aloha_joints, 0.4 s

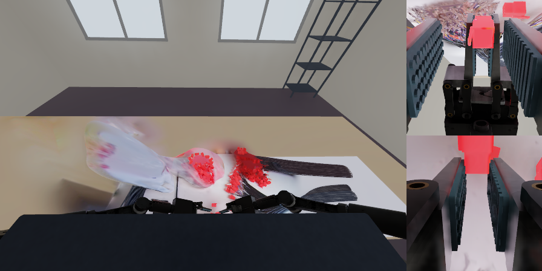R joints -58 35 -89 121 27 -102, 300 -122 64, -1 69 -72, 100 3 2, 13. L joints 60 57 -78 44 -22 113, 291 -46 95, 0 -85 -53, 100 0 0, 36. Torso joints 404. Base. Camera 105 -2 893, 70 -2 -72, -1 -100 2
[1.052, 0.994, -1.353, 0.760, -0.392, 1.971, 0.42, -1.011, 0.603, -1.559, 2.106, 0.472, -1.784, 0.16, 0.404, 0.000, 0.000, 0.000]

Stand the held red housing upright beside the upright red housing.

[1.052, 0.996, -1.352, 0.762, -0.391, 1.969, 0.44, -1.025, 0.592, -1.561, 2.180, 0.472, -1.853, 0.11, 0.404, 0.000, 0.000, 0.000]
